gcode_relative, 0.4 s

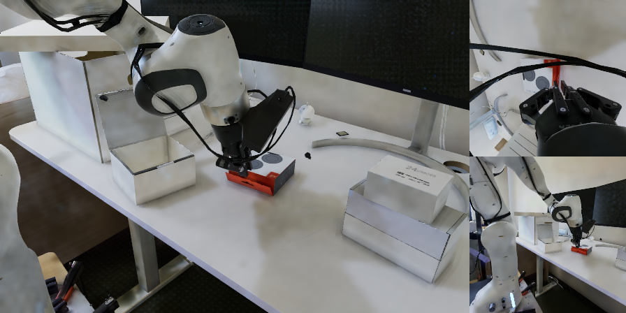R 474 -27 67, 38 10 -92, -89 -23 -39, 14. Camera -13 -528 472, 59 65 -48, 74 -67 0

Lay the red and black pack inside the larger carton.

G91 G1 X0.6 Y0.0 Z-13.8 A0.0 B0.0 C0.0 S13.4
